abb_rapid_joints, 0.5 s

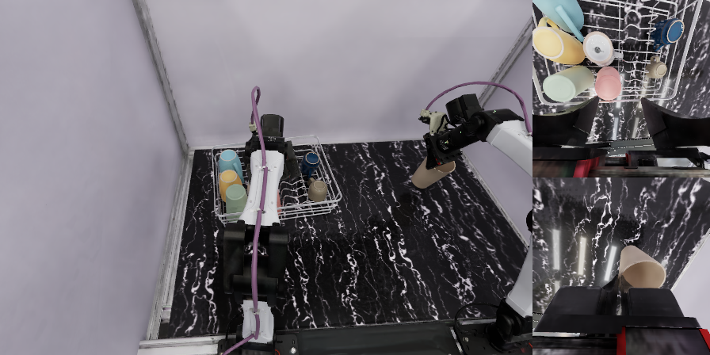R joints 5 117 112 -59 -2 -11, 463 -260 175, 45 8 -89, 28 -96 5, 5. L joints -8 98 91 -50 0 -19, 405 238 200, 54 -8 -84, 14 -97 18, 88. Camera -115 290 836, 64 -3 -77, -5 -100 0
T_ROB_R: MoveAbsJ [5.4,116.6,111.7,-58.9,-2.1,-10.7], vmax, fine, tool0;
T_ROB_R: g_MoveTo 4.7;
T_ROB_L: MoveAbsJ [-7.9,98.0,91.1,-50.4,0.4,-19.0], vmax, fine, tool0;
T_ROB_L: g_MoveTo 87.6;

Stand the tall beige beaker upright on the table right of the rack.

T_ROB_R: MoveAbsJ [4.5,119.4,110.8,-63.7,0.9,-15.2], vmax, fine, tool0;
T_ROB_R: g_MoveTo 0.0;
T_ROB_L: MoveAbsJ [-8.9,95.7,84.9,-44.9,-8.7,-14.7], vmax, fine, tool0;
